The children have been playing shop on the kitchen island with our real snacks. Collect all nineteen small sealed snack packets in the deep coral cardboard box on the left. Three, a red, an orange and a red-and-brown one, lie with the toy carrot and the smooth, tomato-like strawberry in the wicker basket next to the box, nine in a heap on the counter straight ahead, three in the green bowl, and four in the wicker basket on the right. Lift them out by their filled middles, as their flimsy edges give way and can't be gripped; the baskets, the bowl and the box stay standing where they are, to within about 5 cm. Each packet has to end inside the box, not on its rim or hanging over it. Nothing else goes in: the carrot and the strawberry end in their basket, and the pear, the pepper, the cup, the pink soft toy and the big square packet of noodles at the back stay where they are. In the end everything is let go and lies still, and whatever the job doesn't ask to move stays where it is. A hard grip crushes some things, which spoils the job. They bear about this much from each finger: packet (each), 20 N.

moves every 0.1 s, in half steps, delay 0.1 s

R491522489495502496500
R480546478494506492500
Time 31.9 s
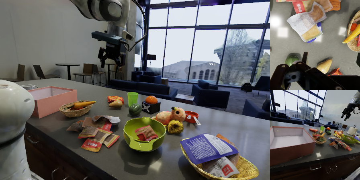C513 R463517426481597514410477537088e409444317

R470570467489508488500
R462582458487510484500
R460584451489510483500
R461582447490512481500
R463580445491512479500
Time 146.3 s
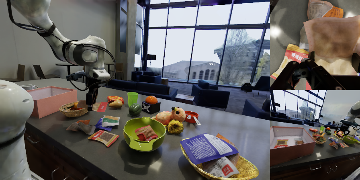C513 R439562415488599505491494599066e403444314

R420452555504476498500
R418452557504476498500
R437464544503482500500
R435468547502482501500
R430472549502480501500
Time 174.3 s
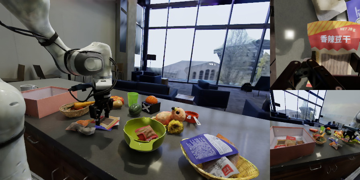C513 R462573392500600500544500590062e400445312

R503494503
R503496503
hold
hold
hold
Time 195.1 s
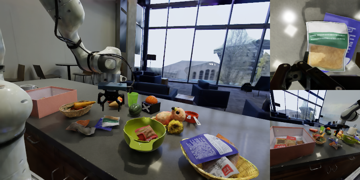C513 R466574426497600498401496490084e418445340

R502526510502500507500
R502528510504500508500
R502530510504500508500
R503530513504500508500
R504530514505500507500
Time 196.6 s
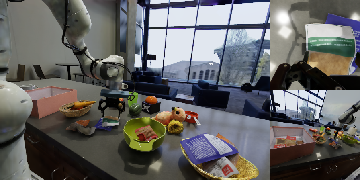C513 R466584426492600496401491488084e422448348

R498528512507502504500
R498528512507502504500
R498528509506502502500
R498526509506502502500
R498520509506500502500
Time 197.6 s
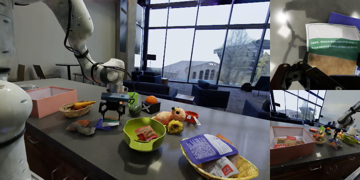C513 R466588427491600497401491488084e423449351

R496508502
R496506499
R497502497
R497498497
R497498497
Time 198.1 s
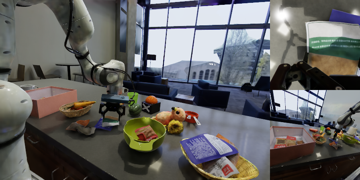C513 R466590427490600499401490488084e424449351

R498496499
R498496499
R498496499
R498496499
R498496499
R498496499
R500496497
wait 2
R501500498499500502483
R500500500499500502483
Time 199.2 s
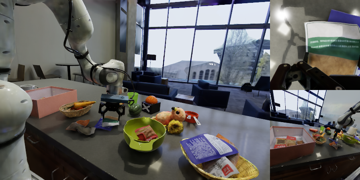C513 R465589427491600499401491488083e423449351

R500500500499500502485
R500500500499500502495
hold
hold
hold
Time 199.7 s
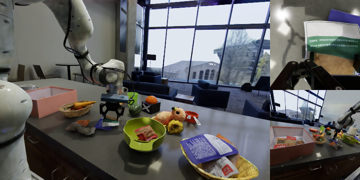C513 R465589427490600499401490488067e423449351

R501502498499500502506
R503502500500500500506
R503502500500500500505
hold
R502502501500500500493
R502502501500500500493
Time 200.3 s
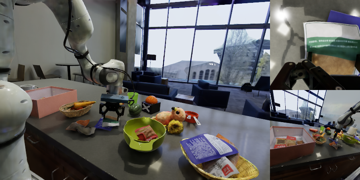C513 R465589427490600499401490488072e423449351

R502502501500500500494
hold
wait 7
R502502501500500500506
R502500501500500500506
R500500503500500500505
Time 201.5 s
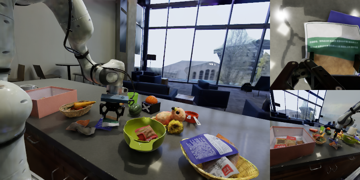C513 R465590427490599499401490488073e424449351

R502498504
R500498503500500500493
R500498503500500500493
R499498502500500500495
hold
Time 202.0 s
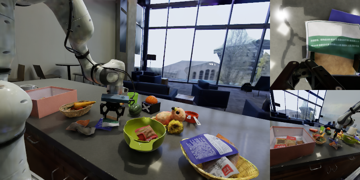C513 R466589428490600499401490488066e424449351

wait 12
R498500499500500500506
R498502499500500500506
R498500499500500500505
hold
R502498501501500498493
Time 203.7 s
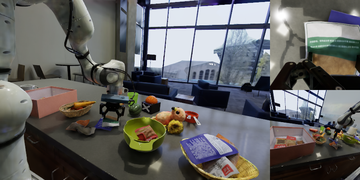C513 R465590427490599498401490488072e424449351

R500498500501500498493
R502498501501500498494
hold
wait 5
R503502500500500500506
R503500500500500500506
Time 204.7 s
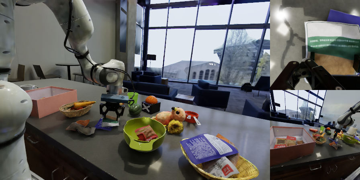C513 R465589427490599499401490488066e424449351

R503500500500500500505
hold
R502498501500500500493
R502498501500500500493
R502498501500500500494
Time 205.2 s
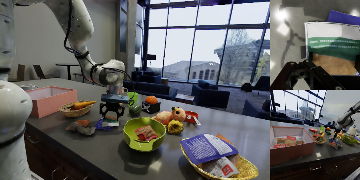C513 R465589427490600499401490488064e424449351

hold
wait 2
R500502500500500500506
R500502500500500500506
R500502500500500500505
hold
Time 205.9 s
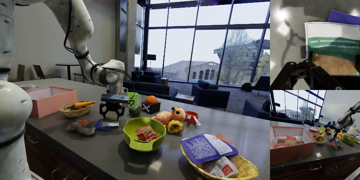C513 R465590427490599499401490488071e424449351

R502498501500500500493
R502500501500500500493
R502500501500500500494
hold
hold
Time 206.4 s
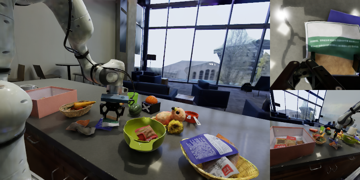C513 R465589427490600499401490488064e424449351

hold
R500502500500500500506
R500502500500500500506
R500502500500500500505
hold
R499498502500500500493
R499498502500500500493
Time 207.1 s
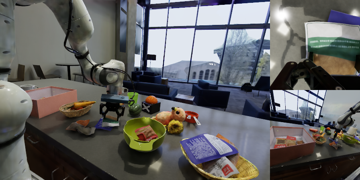C513 R465590427490600499401490488069e424449351

R500498500500500500494
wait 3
R500482500
R500462500
R500432500
R500402500
R500374497
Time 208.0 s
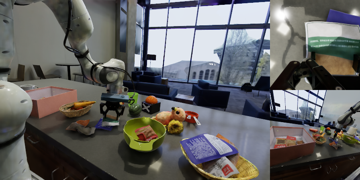C513 R465586428490599499401490488063e422448348

R500358494
R499386492
R499422489
R499456489
R500476487
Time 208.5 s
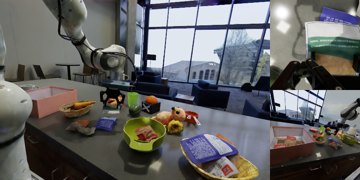C513 R465570429489599501401489487063e418445340

R500482487
R499482492
R501482496
R500486500
R500492500
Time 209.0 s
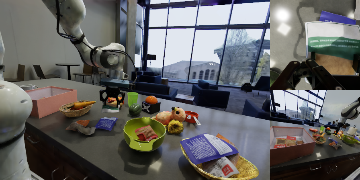C513 R465568427490600499401490488063e417445339

hold
hold
R502504501
R502504501
R502504501
R502504501
R502504501
R502504501
R500504503
R500504503
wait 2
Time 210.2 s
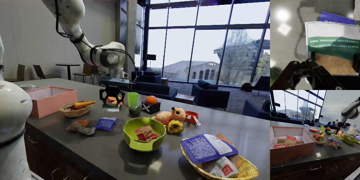C513 R465568427490599499401490488063e417445338

hold
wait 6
R477490509500502497500
R455478520498504496500
R433468530498508493500
R416456534498510493500
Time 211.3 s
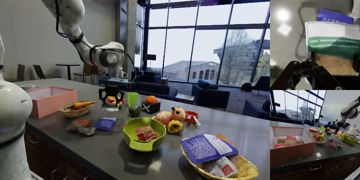C513 R462567430491600499401491489063e416445338

R412452530498510493500
R411448525498510493500
R414448522496512492500
R414448522496512492500
R436460511497510495500
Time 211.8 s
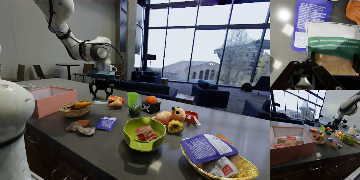C513 R446560438496600499400496495063e412444337

R434464513497510495500
R432468516495510493500
R421466520496510492500
R435472516497508495500
R431476517497508495500
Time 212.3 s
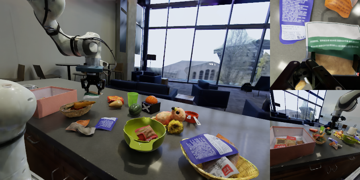C513 R433555443499600498400499500063e410444336

R429480519495510493500
R420482524496512492500
R434488520495510493500
R431494523495508493500
R430498527495510493500
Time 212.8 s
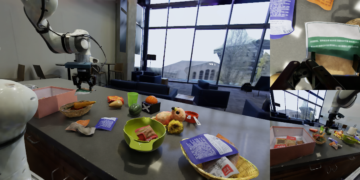C513 R420552448503600498400503505063e408444337

R421500533495512493500
R434500526494510495500
R430500527494508495500
R429500529495510493500
R419500534496510492500
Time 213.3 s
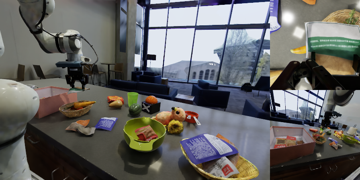C513 R407551454506600497401507510063e407445343

R434500526495508493500
R430502527495508493500
R429500529495510493500
R419500534495512493500
R433500527495510493500
